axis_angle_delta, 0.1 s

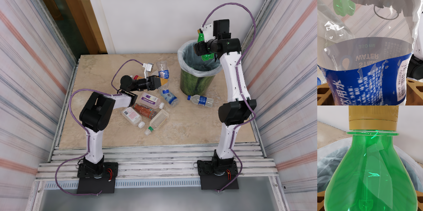R 532 -239 338, 75 14 -65, 32 -93 16, 58. L 369 -46 270, 1 -98 20, -66 14 74, 55. Camera -161 -1 969, 49 -1 -87, -2 -100 0

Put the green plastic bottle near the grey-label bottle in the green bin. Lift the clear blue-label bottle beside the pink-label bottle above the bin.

right position: -0.2 0.0 0.9; rotation: 0.22 -0.97 0.11 1.0; gripper: 1.8
left position: -0.6 -0.2 0.5; rotation: -0.03 -0.59 -0.80 1.3; gripper: 1.4
